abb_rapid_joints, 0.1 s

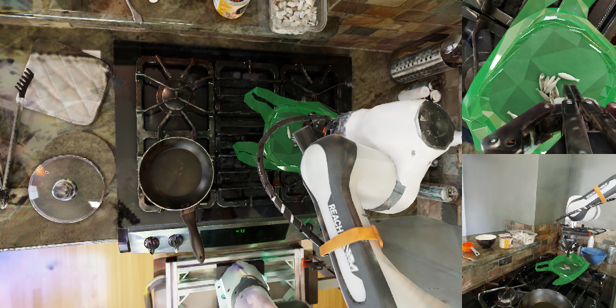R joints -18 -5 3 -132 2 127 44, 485 -124 165, -1 1 -100, 87 50 0, 3. Camera 452 209 770, -1 -21 -98, 0 -98 21
MoveAbsJ [-17.8,-5.0,3.1,-131.7,1.6,127.2,43.8], vmax, fine, tool0;
g_MoveTo 2.8;

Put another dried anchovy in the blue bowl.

MoveAbsJ [-18.1,-5.3,2.7,-132.0,1.4,127.5,42.0], vmax, fine, tool0;
g_MoveTo 0.2;
